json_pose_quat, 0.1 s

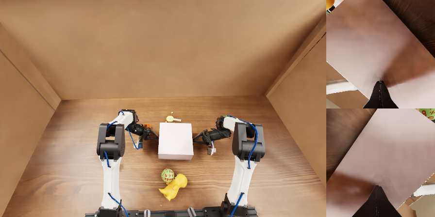R 357 -153 73, -4 93 -38, -65 26 71, 0. L 375 63 84, -25 -89 -39, 77 6 -63, 0. Camera -41 42 873, 62 -2 -78, -4 -100 0
{"right": {"position": [0.357, -0.153, 0.073], "rotation": [0.181, -0.299, 0.774, 0.529], "gripper": 0.000}, "left": {"position": [0.375, 0.063, 0.084], "rotation": [0.147, 0.430, 0.714, -0.532], "gripper": 0.000}}

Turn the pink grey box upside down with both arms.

{"right": {"position": [0.357, -0.150, 0.067], "rotation": [0.183, -0.275, 0.766, 0.552]}, "left": {"position": [0.372, 0.058, 0.068], "rotation": [0.131, 0.415, 0.713, -0.549]}}
